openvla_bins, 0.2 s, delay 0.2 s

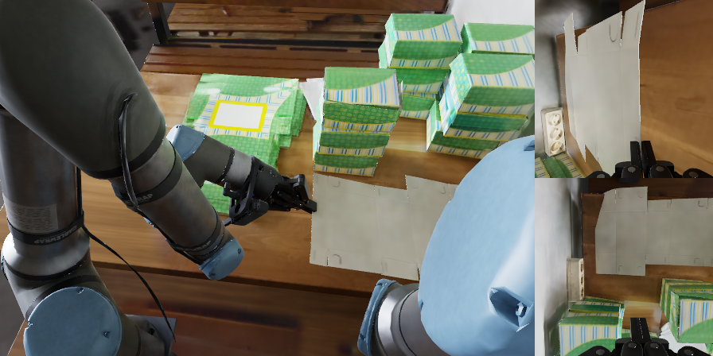R 361 -236 470, 4 58 81, -100 -5 8, 0. L 90 60 792, 80 40 45, -60 42 68, 5. Camera 768, -3 -58 -81

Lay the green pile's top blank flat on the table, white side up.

128 128 128 128 128 128 1 128 134 135 128 128 128 0
